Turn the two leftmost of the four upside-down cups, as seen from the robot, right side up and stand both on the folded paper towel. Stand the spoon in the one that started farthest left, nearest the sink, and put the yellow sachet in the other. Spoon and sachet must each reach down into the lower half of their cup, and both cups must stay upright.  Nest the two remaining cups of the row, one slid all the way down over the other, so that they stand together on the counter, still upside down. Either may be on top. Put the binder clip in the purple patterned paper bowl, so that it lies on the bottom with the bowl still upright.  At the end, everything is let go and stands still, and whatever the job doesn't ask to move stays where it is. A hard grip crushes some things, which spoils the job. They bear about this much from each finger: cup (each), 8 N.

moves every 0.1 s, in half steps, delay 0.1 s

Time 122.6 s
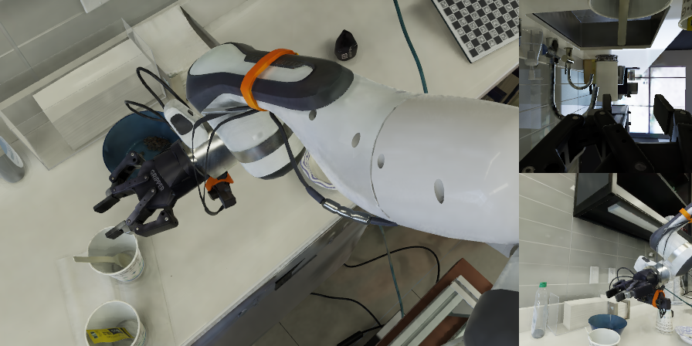C563 R438664310419534452551500414046e557575267

hold
hold
hold
hold
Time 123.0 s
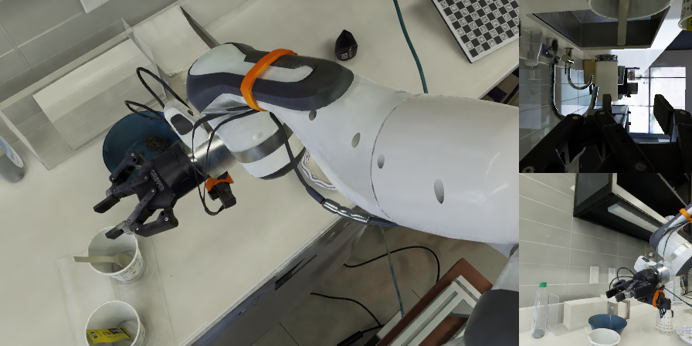C563 R438664310419534452551500414046e557575267

hold
hold
hold
hold
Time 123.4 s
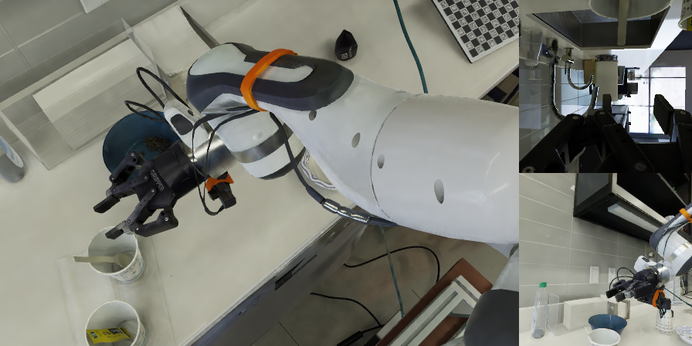C563 R438664310419534452551500414046e557575267

done
